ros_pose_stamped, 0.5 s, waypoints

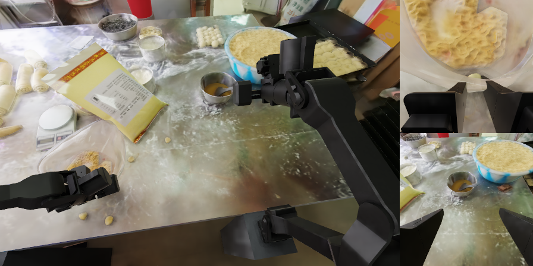R 354 -442 295, 77 2 -64, 1 -100 -2, 86. L 207 127 14, 34 8 -94, 22 -97 -1, 17. Camera -17 -216 664, 54 -8 -84, -14 -99 0
right_pose: {position: {x: 0.3539, y: -0.4419, z: 0.2950}, orientation: {x: -0.905, y: -0.001, z: -0.426, w: 0.010}}
right_gripper: {position: 0.0860}
left_pose: {position: {x: 0.2071, y: 0.1272, z: 0.0139}, orientation: {x: -0.978, y: -0.110, z: -0.175, w: 0.023}}
left_gripper: {position: 0.0167}

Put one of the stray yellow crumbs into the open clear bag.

right_pose: {position: {x: 0.3539, y: -0.4419, z: 0.2952}, orientation: {x: -0.905, y: -0.001, z: -0.426, w: 0.010}}
left_pose: {position: {x: 0.1668, y: 0.1143, z: 0.0360}, orientation: {x: -0.978, y: -0.110, z: -0.175, w: 0.022}}
left_gripper: {position: 0.0081}
